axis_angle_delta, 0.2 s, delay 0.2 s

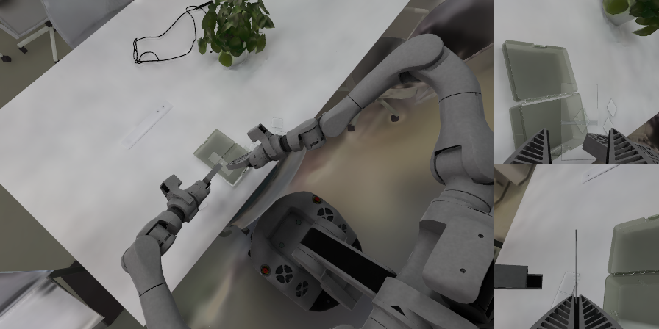R 532 22 156, 52 60 -61, 17 -77 -61, 1. L 555 82 186, 16 -76 -62, -19 -64 74, 60. Camera 308 199 1093, 18 -23 -96, -78 -63 0

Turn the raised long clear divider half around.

right position: 0.0 0.0 0.0; gripper: 0.1
left position: 0.4 -2.0 -1.6; rotation: -0.30 -0.46 0.83 0.4; gripper: 6.2
